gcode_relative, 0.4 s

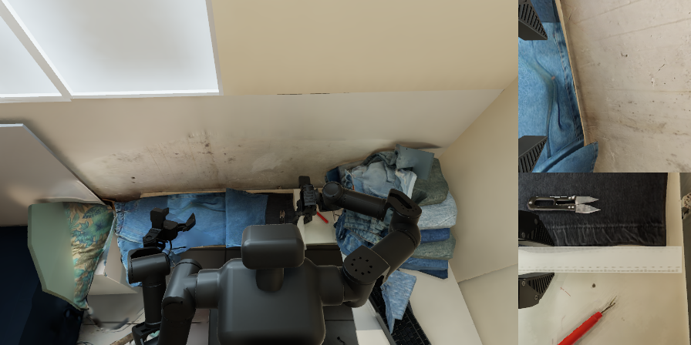R 356 -188 38, 0 4 -100, -3 -100 -4, 33. L 381 344 141, 80 -21 -57, -26 -97 1, 108. Camera -134 41 1251, 53 -3 -84, -4 -100 1

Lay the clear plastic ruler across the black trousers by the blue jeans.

T1 G91 G1 X3.0 Y48.5 Z0.4 A5.4 B-0.4 C-1.4 S22.2
